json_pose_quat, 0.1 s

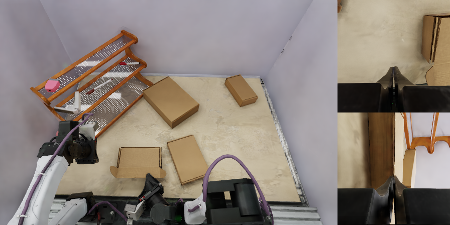R 126 86 66, 70 67 -23, 30 1 95, 1. L 188 303 95, 40 -13 -91, -1 -99 14, 0. Camera -89 -3 856, 56 1 -83, 3 -100 0
{"right": {"position": [0.126, 0.086, 0.066], "rotation": [0.186, 0.378, 0.688, 0.591], "gripper": 0.001}, "left": {"position": [0.188, 0.303, 0.095], "rotation": [0.069, 0.976, 0.009, 0.205], "gripper": 0.000}}

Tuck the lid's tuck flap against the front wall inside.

{"right": {"position": [0.127, 0.083, 0.066], "rotation": [0.194, 0.375, 0.690, 0.588], "gripper": 0.000}}
